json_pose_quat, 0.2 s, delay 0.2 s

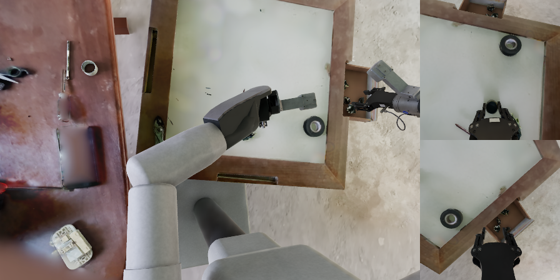R 429 -504 107, 26 0 -96, 60 -78 16, 49. L 409 -168 18, 3 -34 -94, -100 -8 0, 35. Camera 311 172 849, 3 -18 -98, -10 -98 17
{"right": {"position": [0.429, -0.504, 0.107], "rotation": [0.043, 0.935, 0.328, 0.125], "gripper": 0.049}, "left": {"position": [0.409, -0.168, 0.018], "rotation": [0.118, 0.725, -0.666, 0.128], "gripper": 0.035}}

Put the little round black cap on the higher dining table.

{"right": {"position": [0.428, -0.504, 0.106], "gripper": 0.050}, "left": {"position": [0.410, -0.168, 0.034], "gripper": 0.029}}
